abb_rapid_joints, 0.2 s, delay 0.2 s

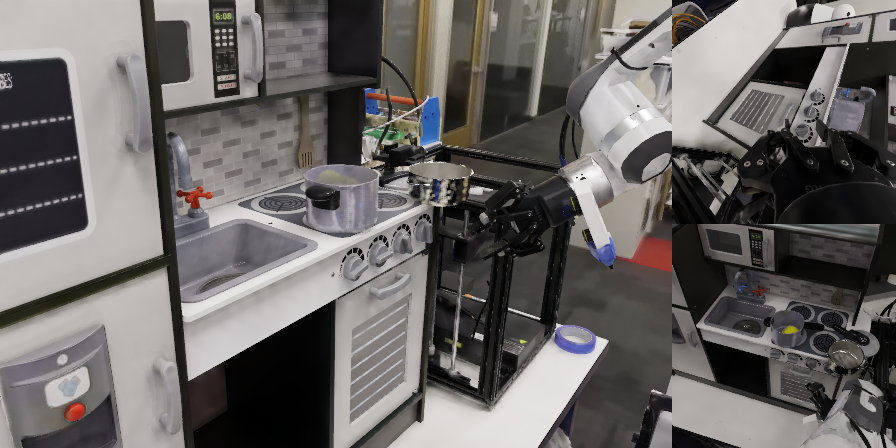R joints 9 -10 -29 -153 92 134 -55, 497 -27 495, 66 57 -49, 30 39 87, 50. Camera 156 884 886, 53 -77 -36, -82 -58 1
MoveAbsJ [8.5,-9.6,-28.6,-152.9,92.0,134.1,-54.8], vmax, fine, tool0;
g_MoveTo 50.4;

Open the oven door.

MoveAbsJ [11.9,11.5,-26.8,-153.6,135.8,112.7,-77.6], vmax, fine, tool0;
g_MoveTo 37.0;
